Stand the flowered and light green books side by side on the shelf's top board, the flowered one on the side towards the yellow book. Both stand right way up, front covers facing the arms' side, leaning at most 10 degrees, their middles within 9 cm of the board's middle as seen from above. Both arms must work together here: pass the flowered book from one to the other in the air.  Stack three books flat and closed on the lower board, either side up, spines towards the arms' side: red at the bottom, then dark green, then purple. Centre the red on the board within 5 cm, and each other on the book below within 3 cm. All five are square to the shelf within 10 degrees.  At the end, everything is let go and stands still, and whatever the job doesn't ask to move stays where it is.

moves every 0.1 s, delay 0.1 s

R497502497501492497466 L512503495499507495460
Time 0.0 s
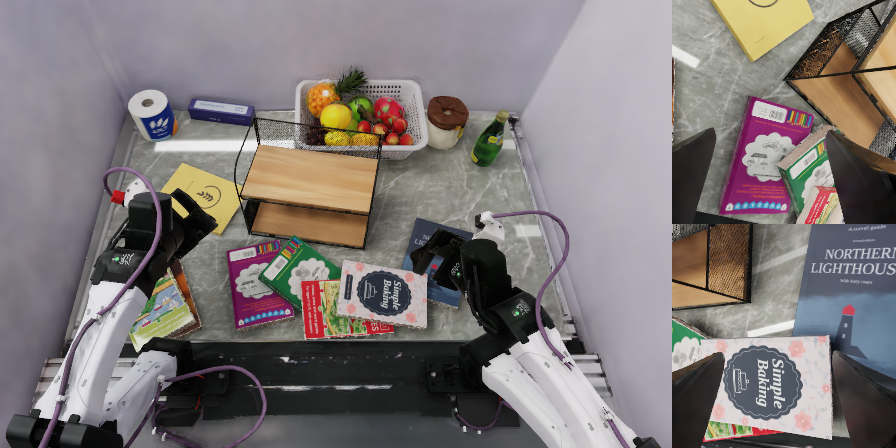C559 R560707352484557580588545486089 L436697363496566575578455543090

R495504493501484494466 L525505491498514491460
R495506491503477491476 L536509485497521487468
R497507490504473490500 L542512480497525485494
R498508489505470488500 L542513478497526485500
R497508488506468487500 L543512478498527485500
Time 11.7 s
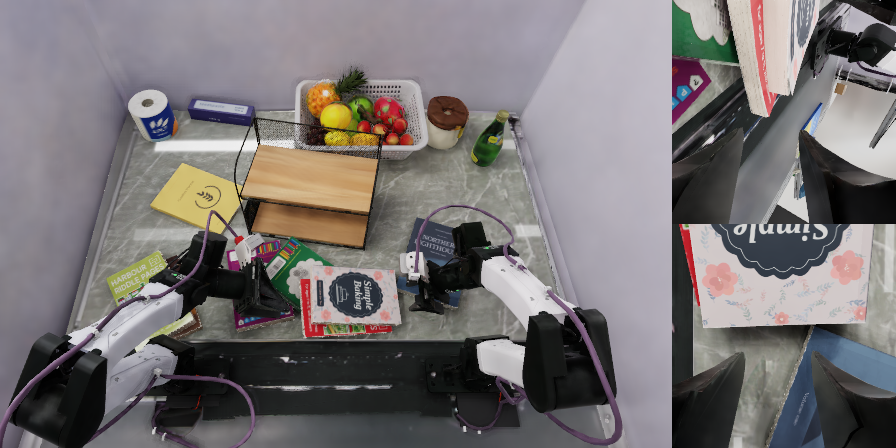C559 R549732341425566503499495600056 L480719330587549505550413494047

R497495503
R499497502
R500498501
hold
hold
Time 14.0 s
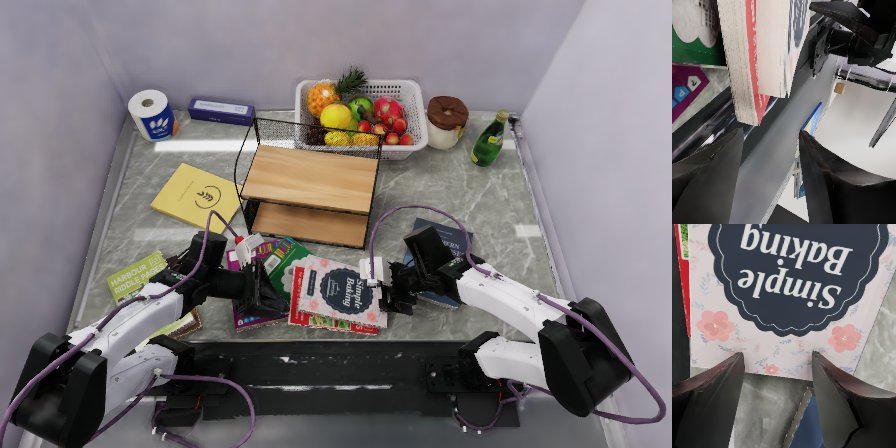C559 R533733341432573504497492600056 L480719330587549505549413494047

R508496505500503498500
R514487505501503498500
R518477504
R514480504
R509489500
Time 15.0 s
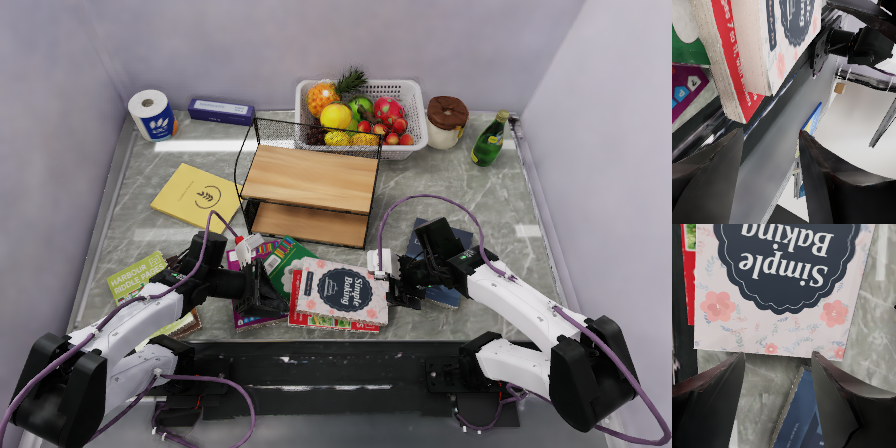C559 R537726342432574506499491600056 L480719330587549505549413494047

R501502501
R501502501
hold
hold
hold
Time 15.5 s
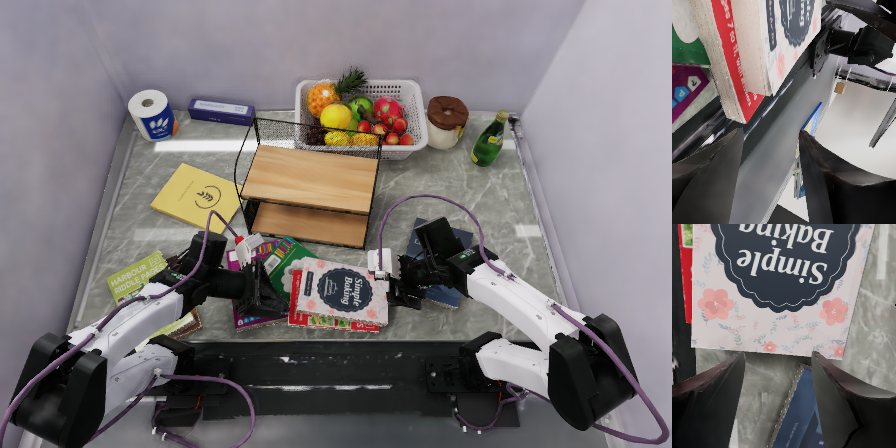C559 R537727342433574506499492600056 L480719330587549505549413494047

hold
R505502499496505500500 L500501508500499499505
R510503497492509500500 L499503515500498497505
R514505495489513500500 L499504522500498496500
R515507491487514500500 L498502527502498494500
R510515489489510501500 L499499528504499492500
R506522488491506501500 L500497528504499492500
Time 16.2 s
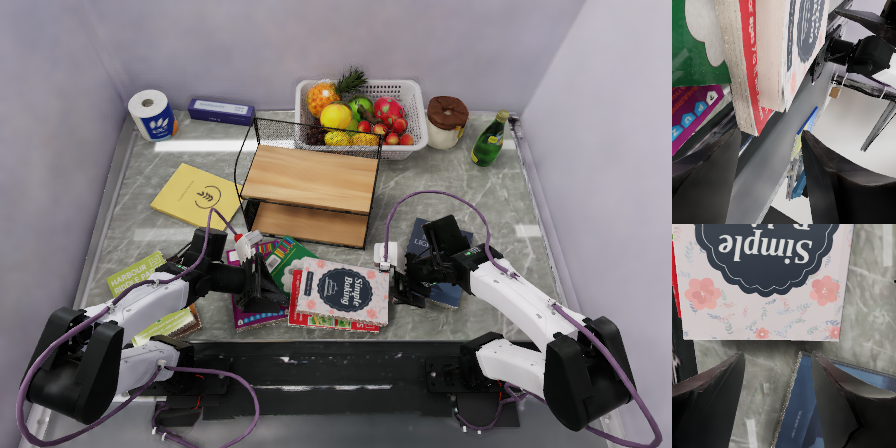C559 R541727344434574509510497599056 L480722335587549505549413499051

R502520489494503501500 L501496520504500493500
R496516494496502501500 L503497516504500494500
R491513499 L504498513504500494500
R491512498 L503499511503500495500
R494510497 L504500508502499496500
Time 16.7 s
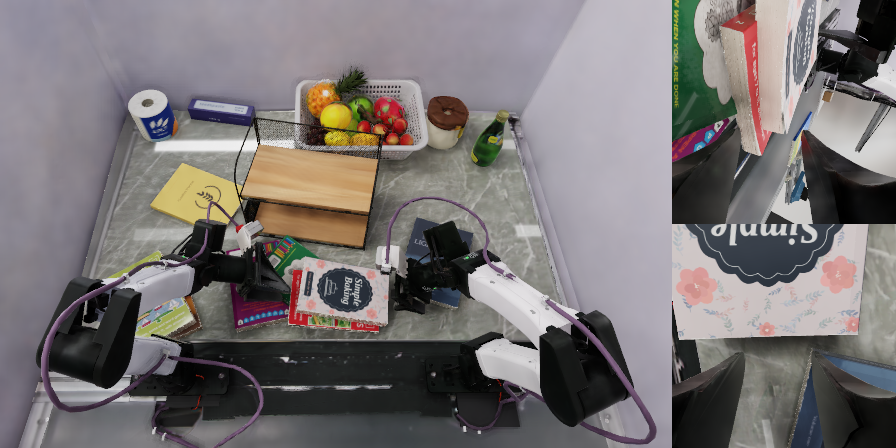C559 R541733342434574507514502599056 L480723341590544506544410498051

R497506496 L505500505502499497500
R499504496 L507501503502499497500
R499505495 L506503500
R499505494 L507504497
R500505495 L507506496498498499500
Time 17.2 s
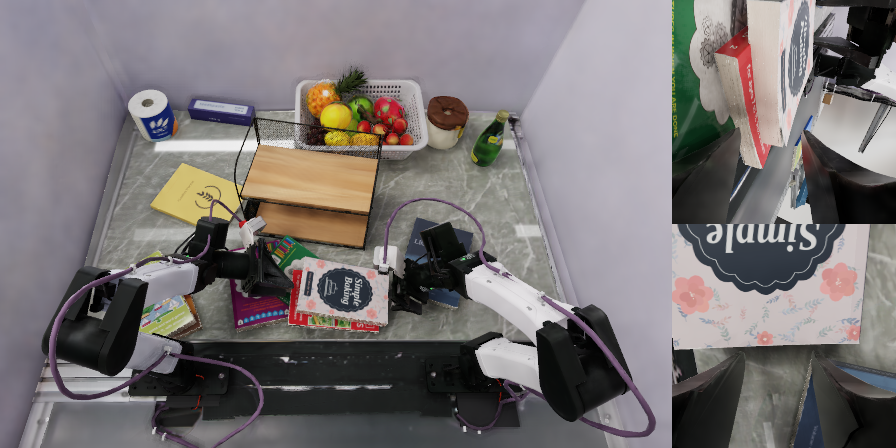C559 R540734342433574507514503599056 L482723344591541507541409494051

R500503497 L507506496497498500500
L504507497497497501500
L501506499497497501500
L499506500498497501500
L498506499497497501500
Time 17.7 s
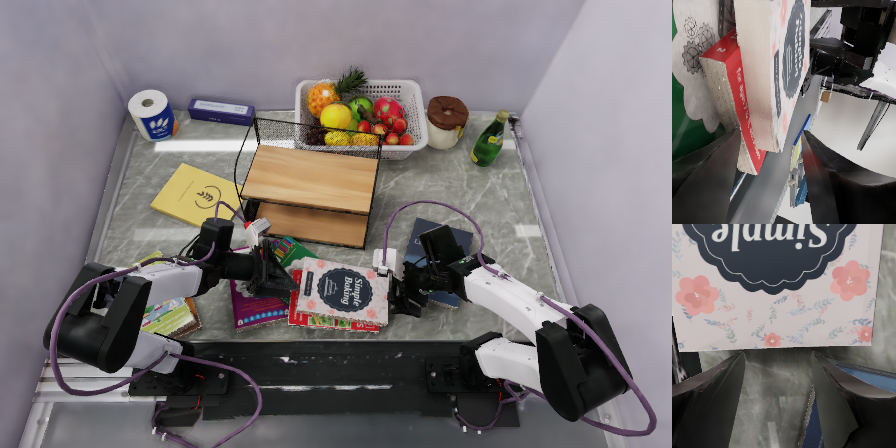C559 R540735341433574507515505599056 L485723343592539506540408494051

L498506498497497502500
L498506498497497501500
L499505498498497501500
L499503499
hold
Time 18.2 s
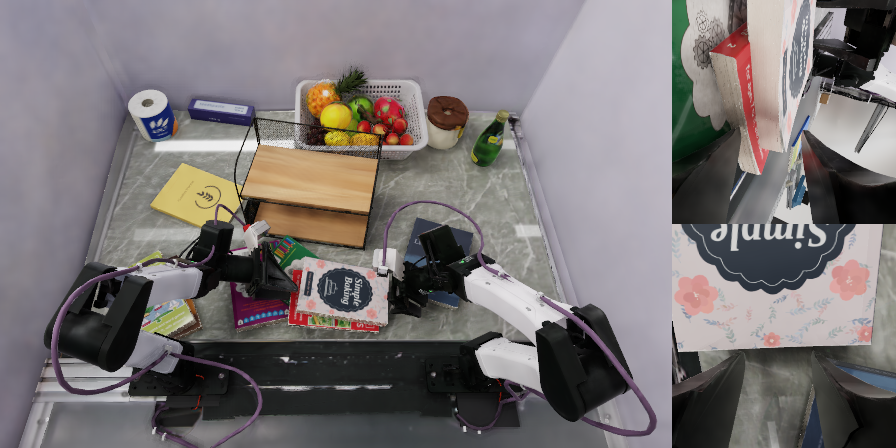C559 R540735341433574507515504599056 L484725342591540507541409497051

hold
hold
hold
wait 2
R495499500501500500500
R490499500
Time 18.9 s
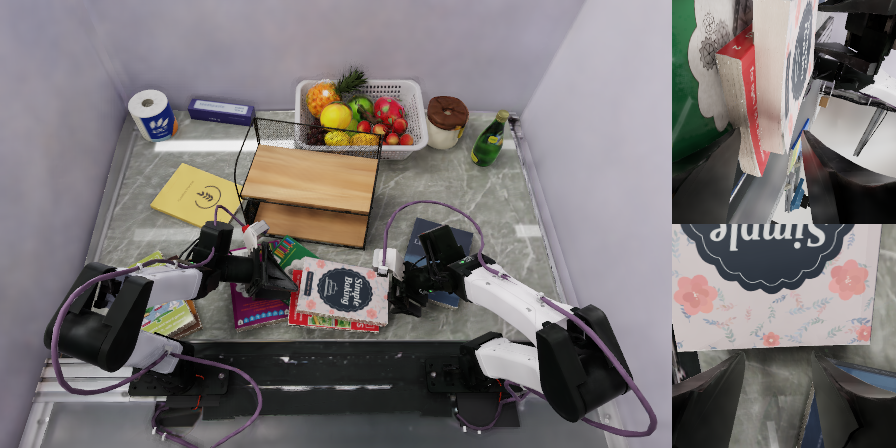C559 R540735341433574507515504599056 L484725343591541508541409498051

R483498501
R479496504
R477495507501503501500
R475494508500502502500
R477492511501502503500
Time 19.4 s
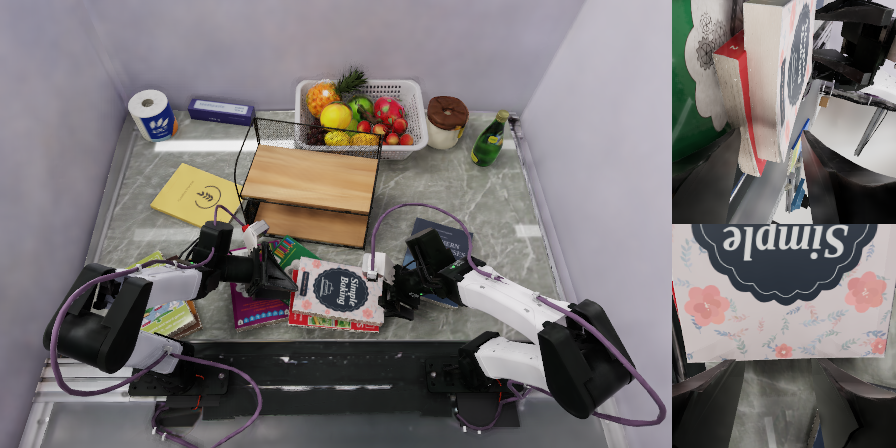C559 R535736339435576506513503599056 L484725343591541508541409497051

R478489513502502504500
R478486515503502505500
R477485516504502505500
R477485516504501505500
R477484517504501506500
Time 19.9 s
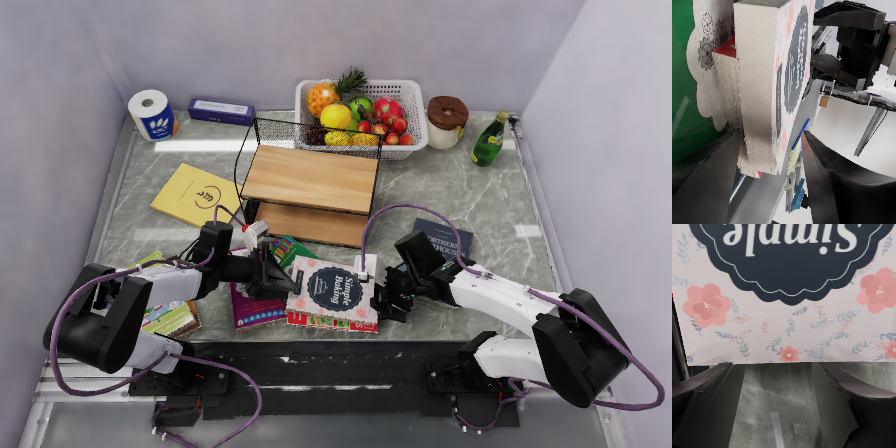C559 R533737338438578505515506599056 L484725343591541508541409497051

R475482518505500508500
R472480519506500509500
R472479519506500509500
R472478520506500510500
R472477520507499511500
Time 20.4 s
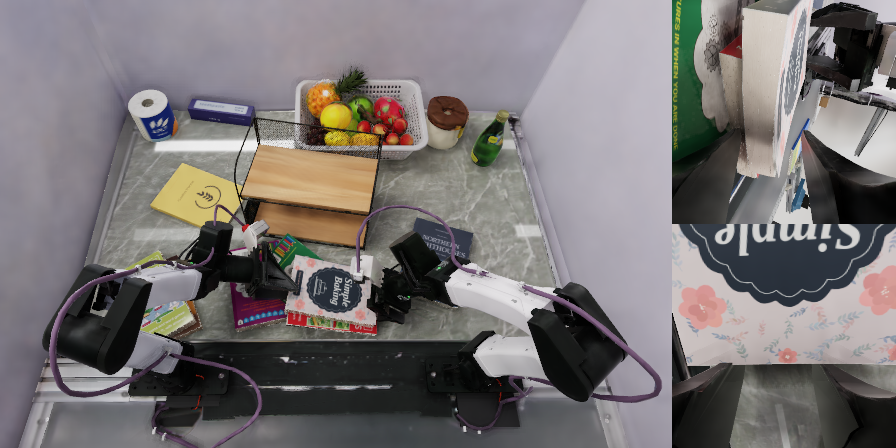C559 R532738338441580504516507598056 L484724343591540509541409497051

R472476520507499511500
R472476520507499511500
R472476520507499511500
R472476520507499512500
R472476520507499512500
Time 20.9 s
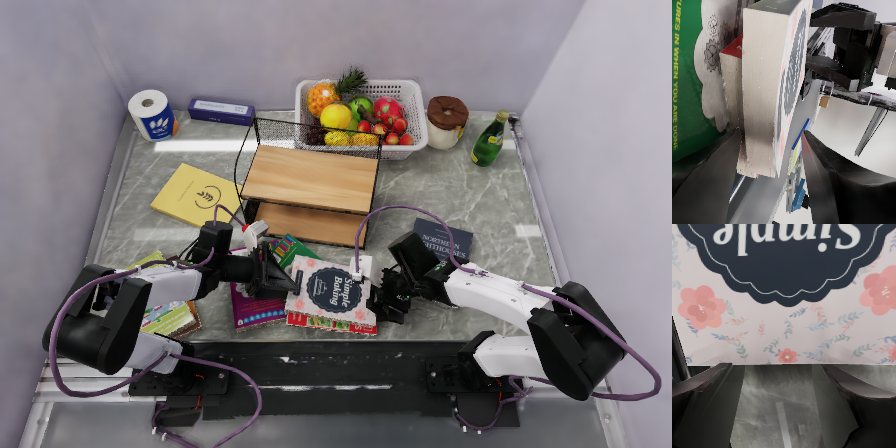C559 R532739338442581504517507598056 L484724343591540509541409497051

R472476520507499512500
R472476520507499512500
R472476520507499512500
R472476520507499512500
R472476520507499512500
R472476520507499512500
R500500500500500500500
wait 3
R502498501
R505496500501500501500
R506492503503500504500
R506489504506499506500
R506486506507499508500
R504485507507498509500
R502489505505498507500
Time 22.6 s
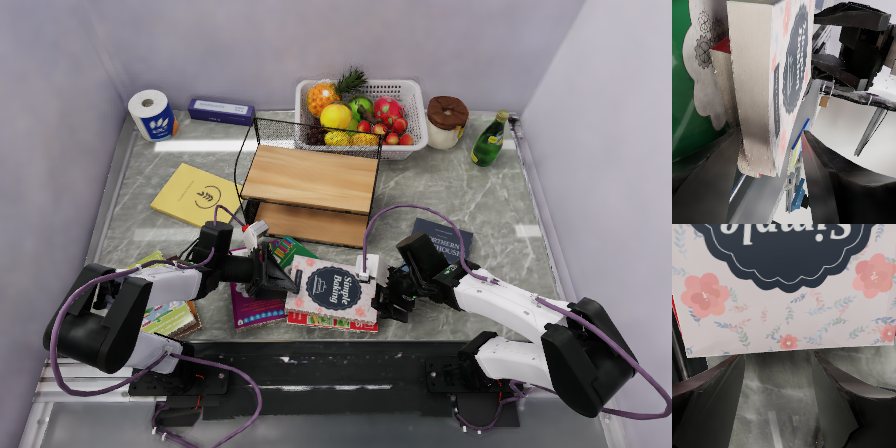C559 R534735339438577510517501599056 L484725343591541508541409497051

R501494502502498504500
R500499499500498502500
hold
hold
hold
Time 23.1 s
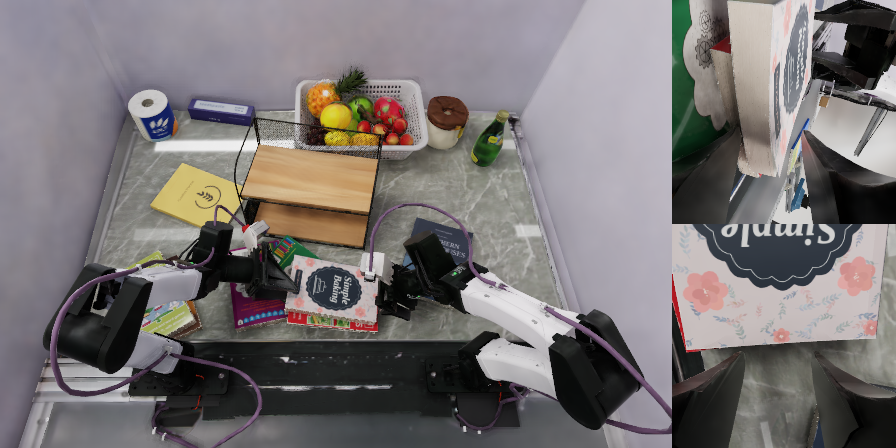C559 R534733340435575512516498599056 L484725343591541508541409497051

hold
hold
hold
hold
hold
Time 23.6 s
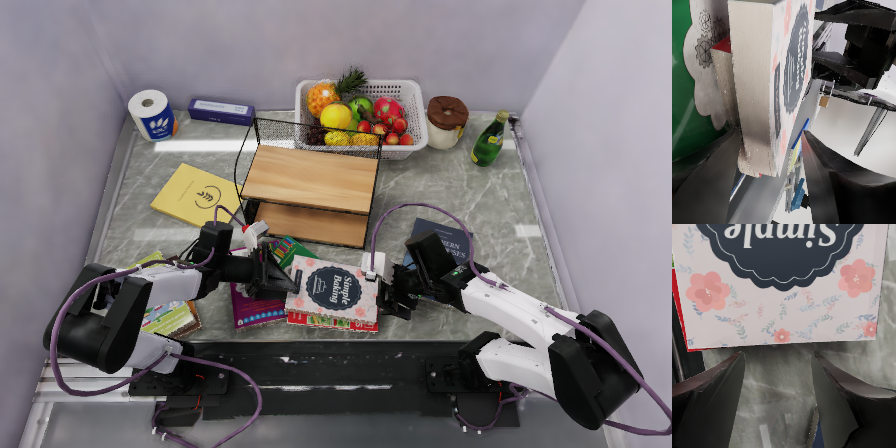C559 R534733340434574511515499599056 L484725343591541508541409497051

R499499502498499500500
R497498504497498500500
R493497505497497500500
R488492506
R482487508
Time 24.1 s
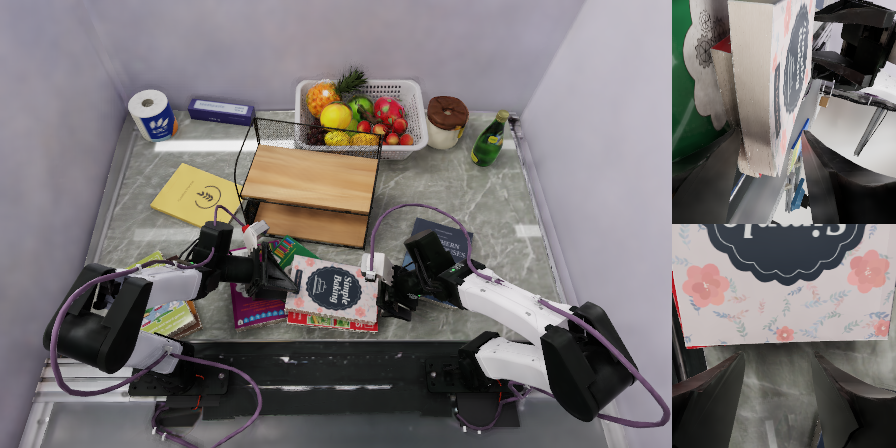C559 R534735339434575507514503599056 L484725343591541508541409497051

R480485508
R482487507
R482488509
R483488510502502502500
R481487511503502502500
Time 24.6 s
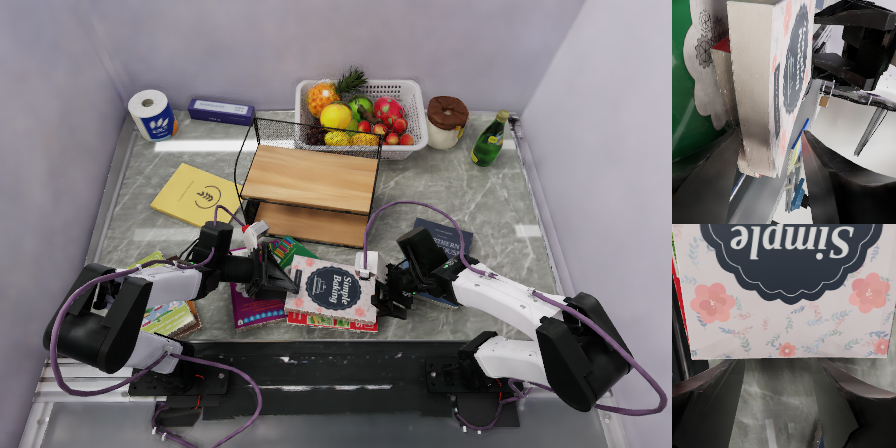C559 R532734339435576505512505599056 L484725343591541508541409497051

R480485512504501503500
R479484513504501503500
R478484513505501504500
R479485513505501504500
R482485512505501504500
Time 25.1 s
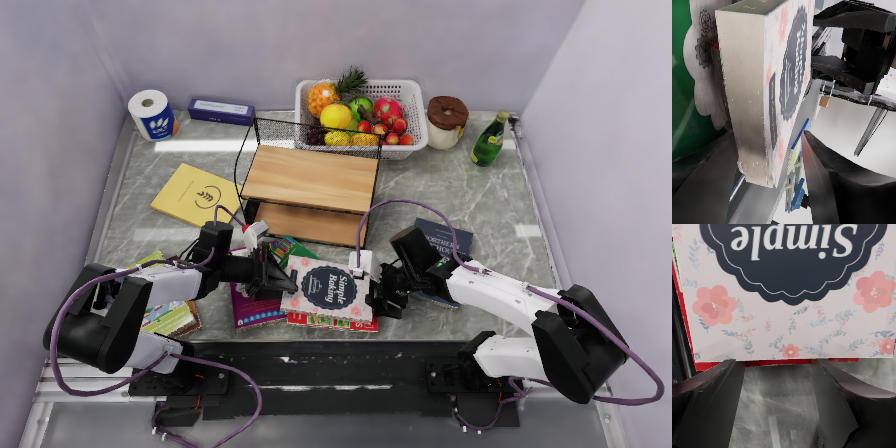C559 R529734339436576504512506599056 L484725343591541508541409497051

R484486512505501504500
R485485512505501504500
R486486512505501504500
R486486513505501504500
R487487512505501504500
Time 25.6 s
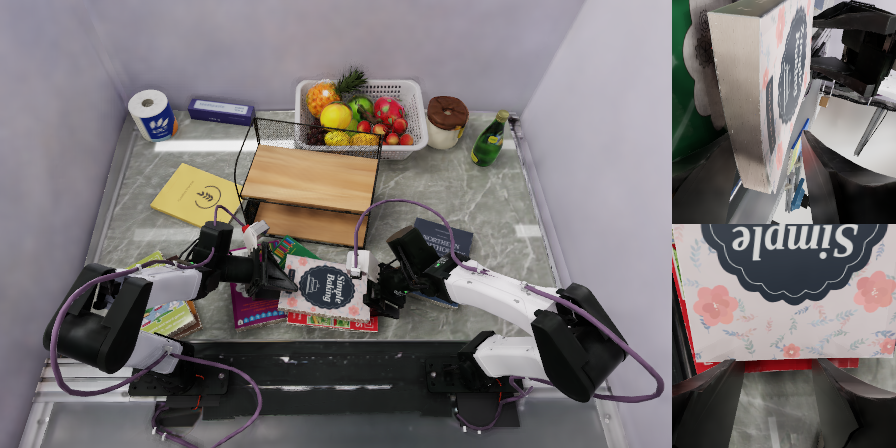C559 R528734339435576504512505599056 L484725343591541508541409497051

R491490510504501503500
R496495506
R499498502
R500499502
hold
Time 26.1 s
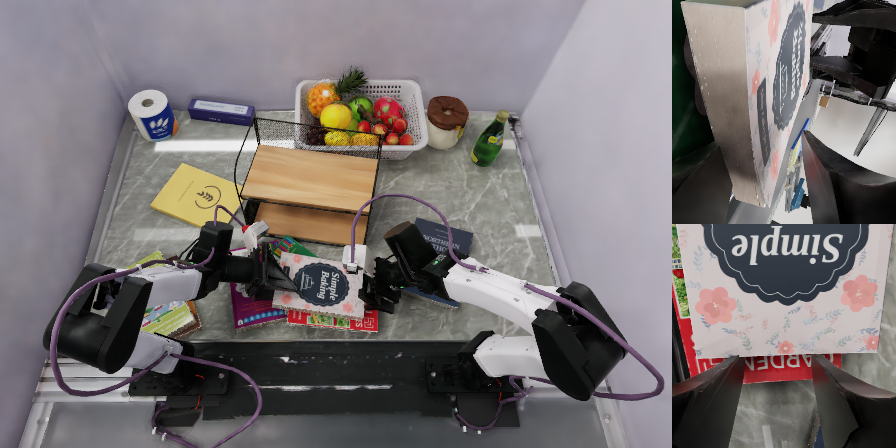C559 R525731342433574507513502599056 L484725343591541508541409498051

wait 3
R506495500 L501495500500500500460
R513490500 L502489500501500500460
R519486499 L503483500501500499460
R524485495 L502482502501498501475
R522495488496498497500 L501485503498496503478
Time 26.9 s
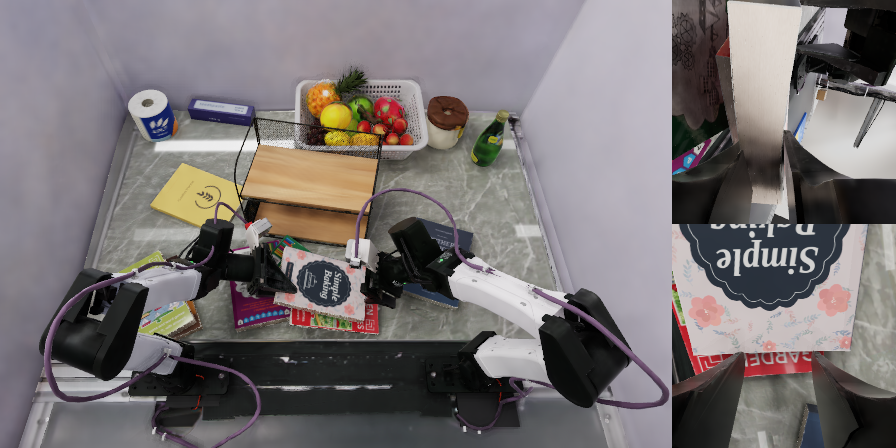C559 R526726345431572512515498599056 L486721342593537506537408493022

R518505482493497496500 L501484502497495503479
R513510481492496495500 L502482504498495502479
R511510483493497496500 L502480505499496501479
R510509485494497496500 L502475506500496500490
R509508486494498497500 L502472507500497500490
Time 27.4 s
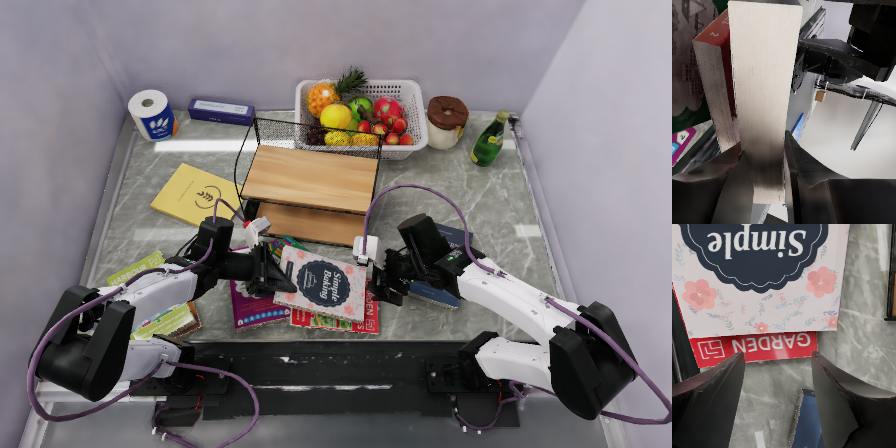C559 R529724345432572512515497599056 L486717341591540506540409497021

R509508487494498497500 L502471507501497499490
R507506490495499498500 L502475506502498499490
R505505492497499498500 L502477506502499498490
R503504494 L502478505503499498490
R502503497 L503475506504499497490
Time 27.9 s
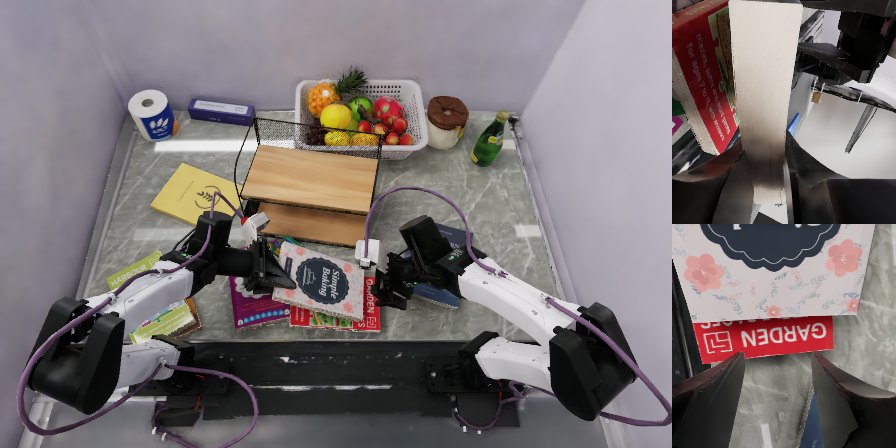C559 R531726342433574508513501599056 L485713341590543507543410500021

R501503498 L503473507505499497490
R501503498 L503472507505499497490
R500503498 L504473507505499497490
R500503498 L503477507505499497490
R500503499 L503481506505499497490
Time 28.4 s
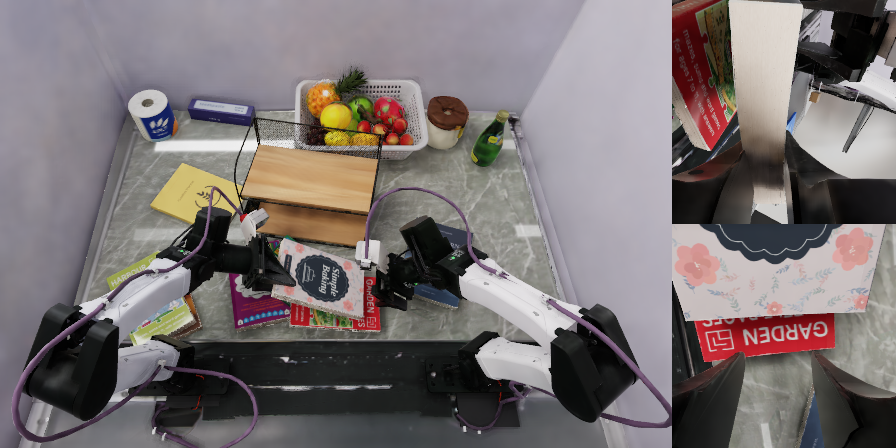C559 R531726342433574508513501599056 L485710341590543507543410500021

R501502500 L503482506504499497490
L503482507505499496490
L503482507505499496490
L503483507505499496490
L503487506504500497490
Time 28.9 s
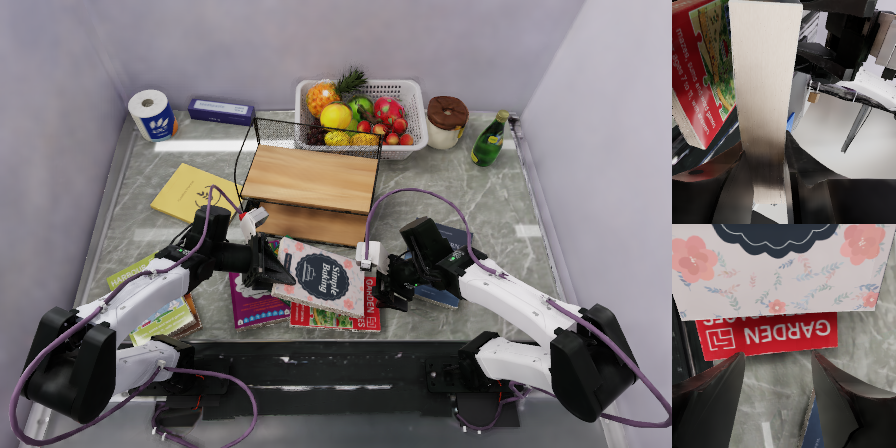C559 R531726341433574507513502599056 L486708341590542507542409500021

L502492504503500498490
L501497502
hold
hold
hold
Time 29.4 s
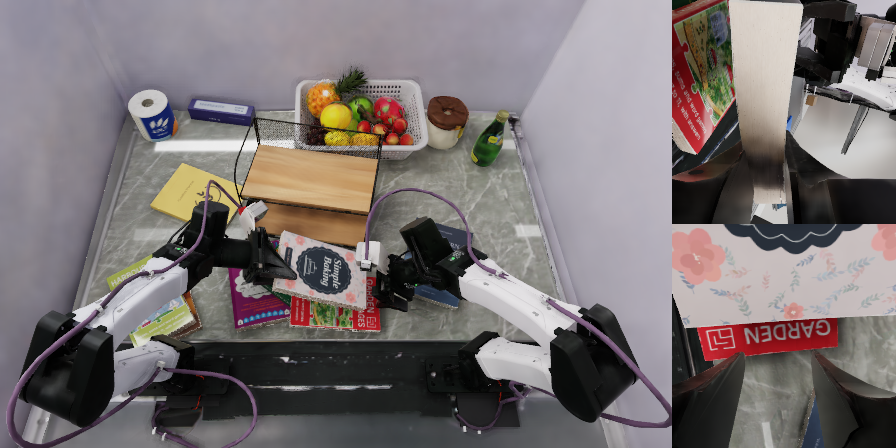C559 R531726341433574507513502599056 L486705342591540509541409497021

hold
hold
R493487501494504505506 L500501498
R487475500488509509506 L500501498
R481461504485511513500 L500501499
R477449509485512516500
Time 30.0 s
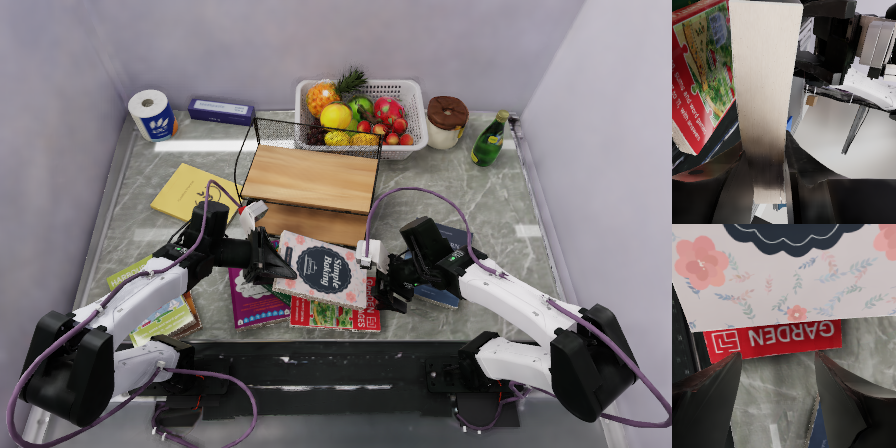C559 R530725341432573507517507598061 L486705343591540510541409497021

R478447510486512516500
R479450509486511516500 L500501500
R480451508485510515500 L501500501499499499490
R480448511486510516500 L501499502
R484458510490507512500
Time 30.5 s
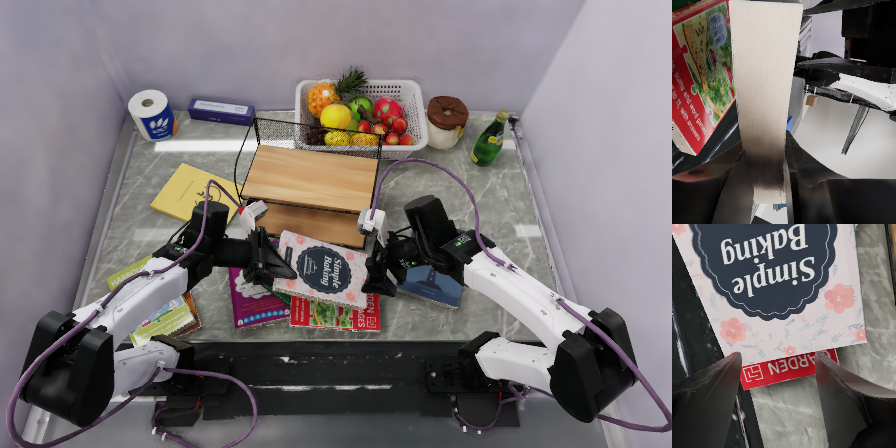C559 R523709345421561509528523593061 L486705343591540510540409497021

R482451513489509514500 L500488500501495496490
R480443516488510517500 L500475499504490492490
R476429523486513521500 L498461495508487487490
R475421526486513523500 L496452493512485483490
R476419527485513523500 L495451492513484481490
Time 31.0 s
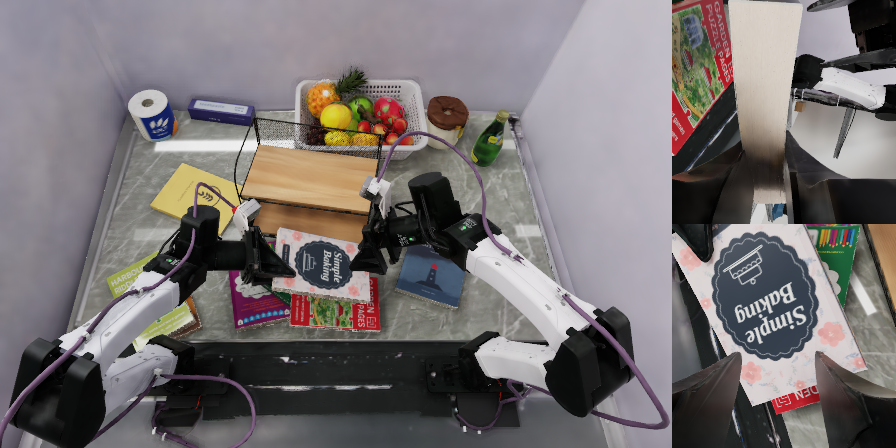C559 R517693351414549512535540585061 L486697340594530517532405494021

R478419526484513523500 L495453492513484481490
R480419527484513523500 L494455492513485480490
R482419527484513524500 L492454494513485479490
R483419528485513523500 L489454496513485478490
R485420528486513523500 L488453497513485476490
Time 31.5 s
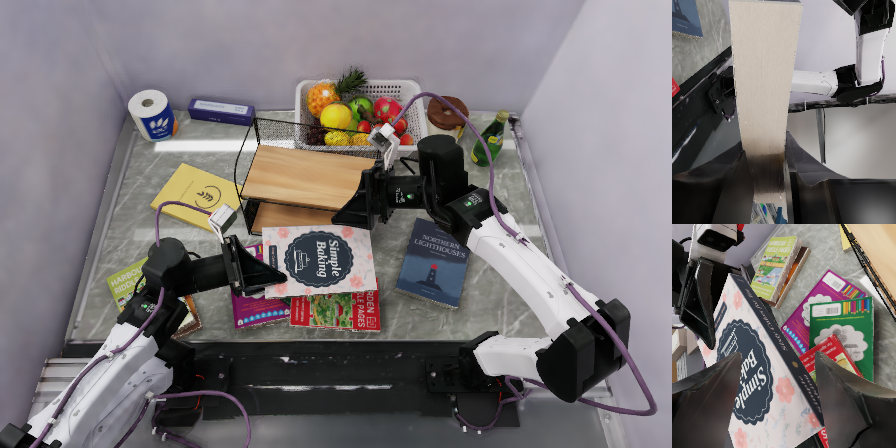C559 R510668360407530521535563569061 L484680330596502528508403477021

R485421527488512522500 L485451499513485475490
R486423527489512521500 L483449500513485473490
R488432525491511519500 L479447505512483472490
R489439521493510517500 L476444507511482470490
R493457515496508512500 L472441514510479469490
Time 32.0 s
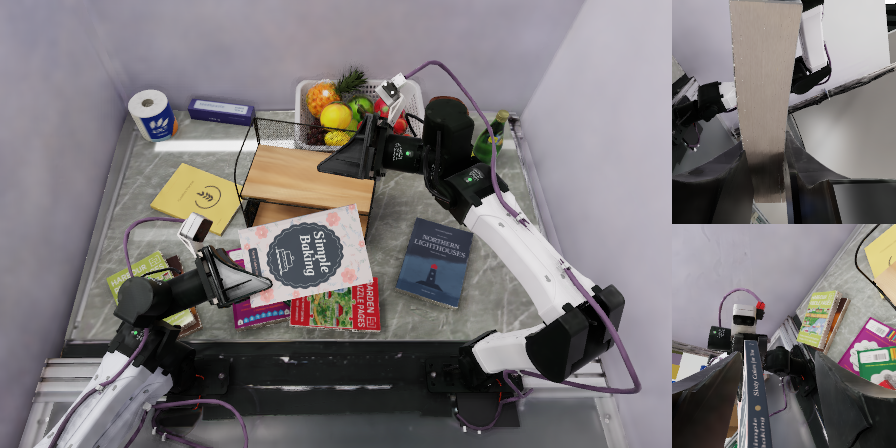C559 R504645369405512529527580554061 L479665323591472529485410460021

R496469510499506508500 L469440519509478468490
R497478505501504505500 L473453522505479474490
R497482503502502504500 L472456529503478474490
R498482503503502504500 L471458537500477474490
R498483503504502503500 L473464538498478476490
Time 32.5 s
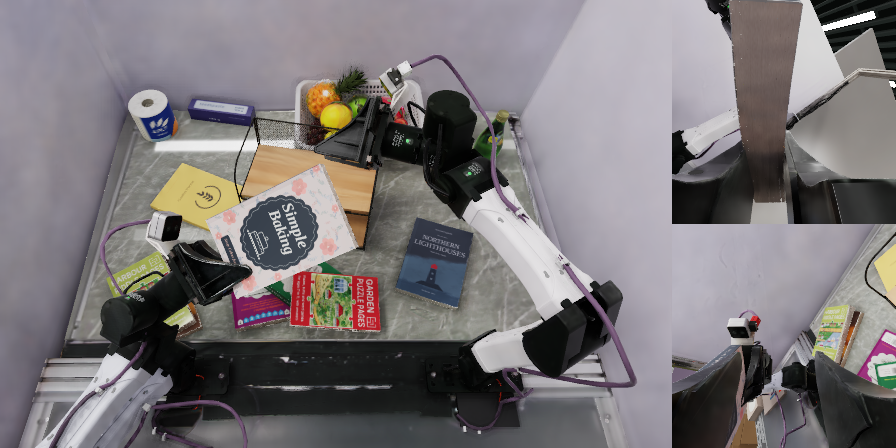C559 R504640371406508533525584549061 L474650323578447534469421447021

R498485502504501503500 L471464545497476476490
R499490501503501502500 L467461546499473475490
R500496501 L467461543500474476490
L469464547499473477490
L470467549499473478490
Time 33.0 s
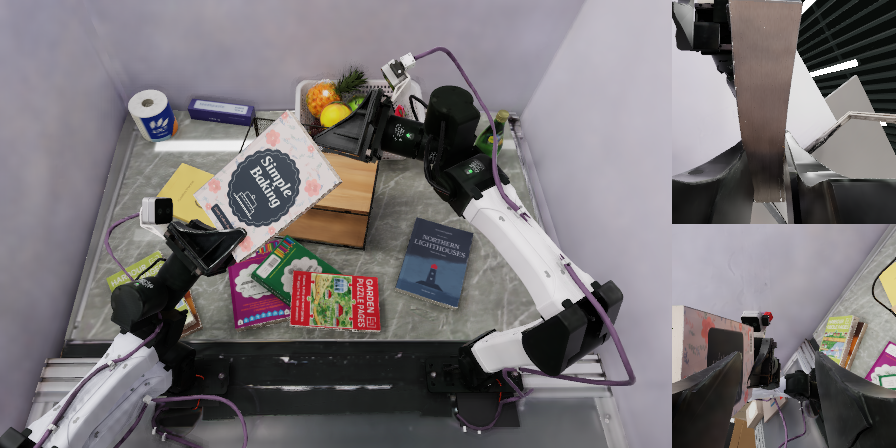C559 R503636372406504535523583551061 L472645336562439549467423446021

L472469548500473480490
L480479548498475483490
L487486544498477487490
L492491539498480489490
L491489533499481490490
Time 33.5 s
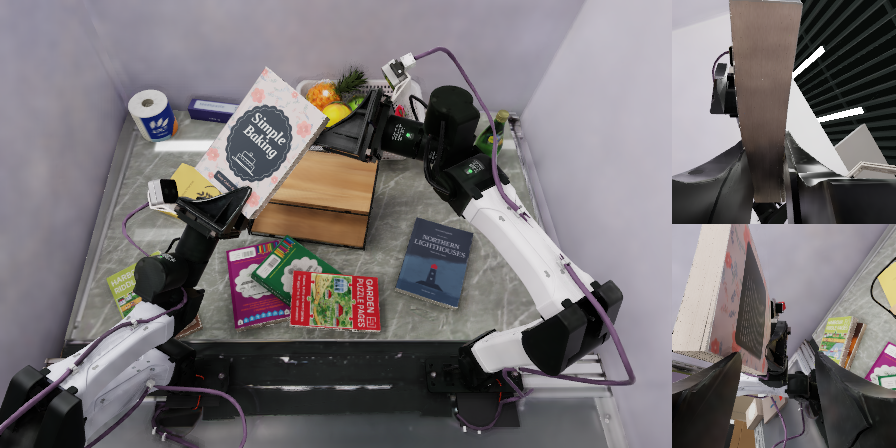C559 R503636373407504536524583551061 L473644354546439564469421447021

R500500497 L488491526499482492490
R500499497 L490494521499484493490
R500499497 L490490514501486494490
R500499497 L492489513502488494490
R500499498 L492490512501489494490
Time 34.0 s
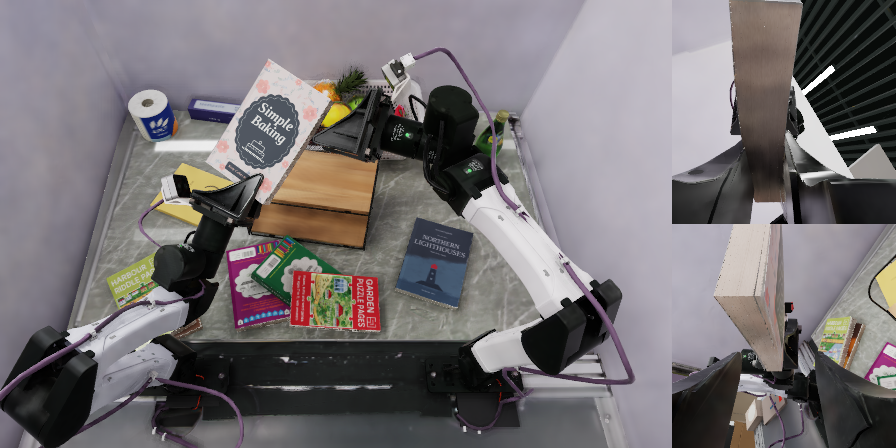C559 R503636373407505536524583551061 L476648362541442571474418449021

R500499498 L491489511501489494490
L491489510501490494490
L491488510502490494490
L491488510502490494490
L492489510502490494490
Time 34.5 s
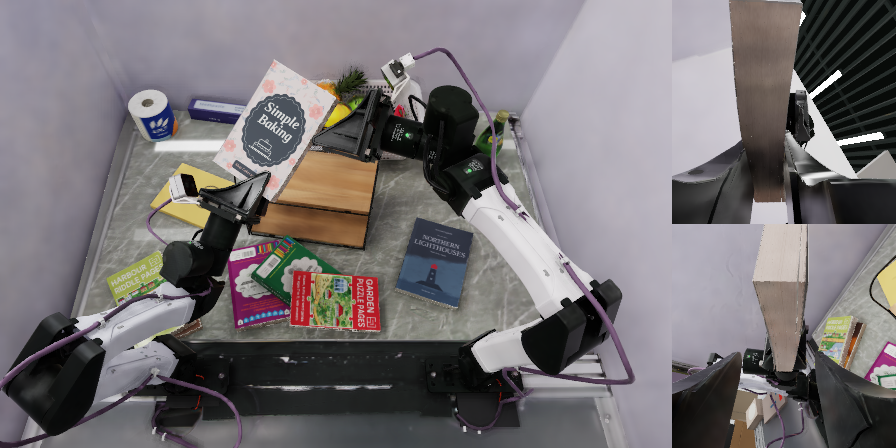C559 R503636373407505535523583551061 L478650364539445573476417450021

L490487507502491494490
L487485506503491494490
L485483504504491494490
L486483504504491494490
L486483503504491494490
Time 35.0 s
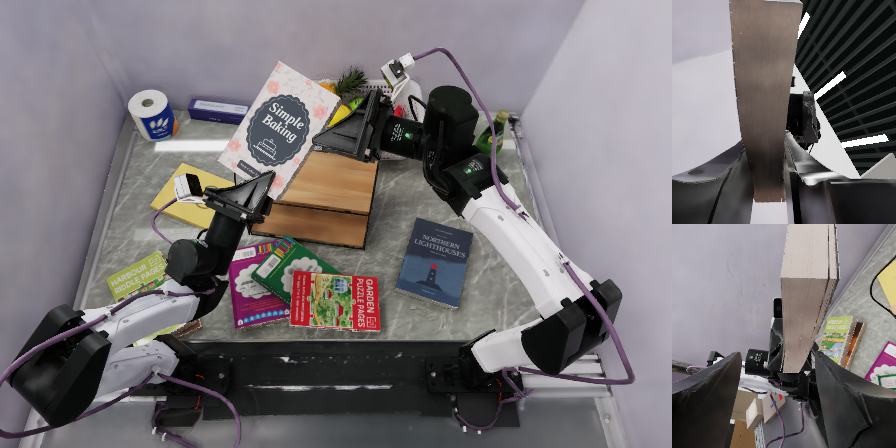C559 R503636373407505535523583551061 L480651365539446574477416451021

L486484504503492493490
L487486504503492494490
L490491503501494495490
L494498503500496498490
L498502503
